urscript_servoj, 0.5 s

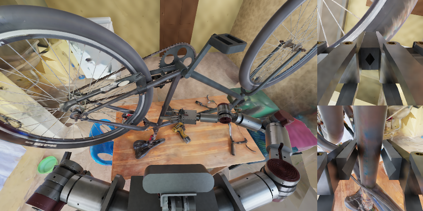R joints -19 42 28 -110 87 24 7, 390 8 382, 23 95 -21, 94 -27 -19, 31. L joints -78 -103 -48 -102 49 -118 -37, 164 517 347, 97 -9 23, 21 -19 -96, 0. Camera -60 46 1019, 64 -1 -77, -1 -100 1
servoj([-0.3343, 0.7383, 0.4832, -1.9227, 1.5270, 0.4238, 0.1224]) # right
rq_move(158) # right
servoj([-1.3584, -1.7922, -0.8326, -1.7842, 0.8550, -2.0656, -0.6435]) # left
rq_move(255) # left

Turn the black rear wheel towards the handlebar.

rq_move(194) # right
servoj([-1.3606, -1.7870, -0.8251, -1.8107, 0.8576, -2.0466, -0.6531]) # left
